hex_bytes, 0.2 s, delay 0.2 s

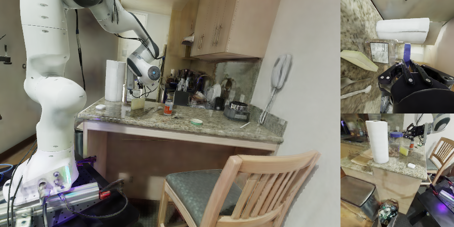R -193 141 1177, -37 23 90, -9 -97 21, 21. Camera 336, 4 28 96, 99 -15 0

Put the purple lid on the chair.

7A87C06A6800800800DF4
